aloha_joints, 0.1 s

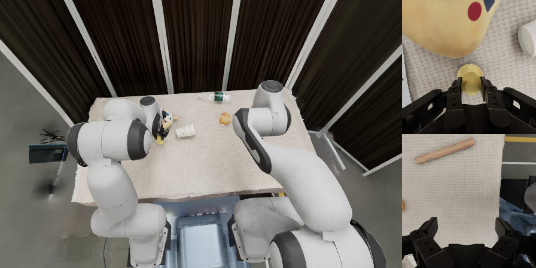R joints 0 -40 1 -152 -1 112 45, 331 -250 305, -1 -2 -100, -100 -2 1, 85. L joints -2 14 -2 -138 1 152 -39, 493 215 61, -1 0 -100, -18 -98 1, 26. Camera -138 12 1137, 51 -3 -86, -5 -100 1
[-0.027, 0.251, -0.041, -2.414, 0.014, 2.661, -0.685, 0.31, 0.001, -0.704, 0.012, -2.661, -0.018, 1.951, 0.783, 1.00]

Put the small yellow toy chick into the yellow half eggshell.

[-0.030, 0.273, -0.035, -2.413, 0.022, 2.685, -0.690, 0.01, 0.001, -0.704, 0.012, -2.661, -0.018, 1.951, 0.783, 1.00]
